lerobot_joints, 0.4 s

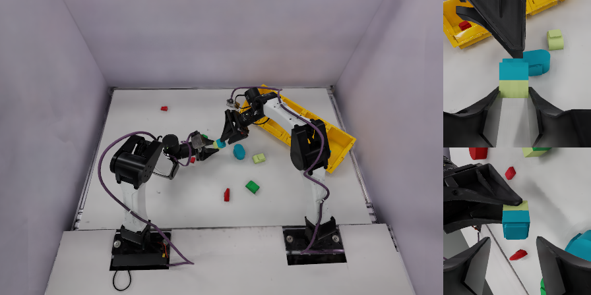R joints 22 131 109 -51 -52 8, 374 -4 108, -13 80 -59, 31 -53 -79, 54. L joints -20 117 38 76 53 12, 360 42 78, 30 -95 -4, -94 -29 -16, 31. Camera -159 38 931, 51 -2 -86, -2 -100 1
{"right_j1.pos": 21.7, "right_j2.pos": 130.8, "right_j3.pos": 109.2, "right_j4.pos": -51.5, "right_j5.pos": -52.5, "right_j6.pos": 8.5, "right_grip.pos": 57, "left_j1.pos": -19.8, "left_j2.pos": 117.4, "left_j3.pos": 38.3, "left_j4.pos": 76.1, "left_j5.pos": 53.0, "left_j6.pos": 11.7, "left_grip.pos": 33}

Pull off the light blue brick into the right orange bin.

{"right_j1.pos": 23.5, "right_j2.pos": 131.3, "right_j3.pos": 106.5, "right_j4.pos": -45.6, "right_j5.pos": -51.9, "right_j6.pos": 11.9, "right_grip.pos": 57, "left_j1.pos": -19.8, "left_j2.pos": 117.4, "left_j3.pos": 38.3, "left_j4.pos": 76.1, "left_j5.pos": 53.0, "left_j6.pos": 11.7, "left_grip.pos": 0}
